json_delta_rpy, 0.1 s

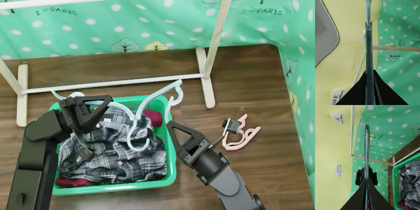R 368 -12 367, 83 55 -3, 12 -23 -97, 3. L 456 123 348, 27 -93 25, 12 -22 -97, 9. Camera 89 59 1156, 39 -5 -92, -14 -99 0

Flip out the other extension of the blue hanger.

{"right": {"position": {"x": -2.7, "y": -16.8, "z": 3.8}, "rotation": {"roll": -0.1, "pitch": 0.0, "yaw": 0.4}, "grip": 0.00}, "left": {"position": {"x": 0.7, "y": 0.1, "z": 0.1}, "rotation": {"roll": 0.0, "pitch": 0.1, "yaw": 0.2}, "grip": 0.00}}
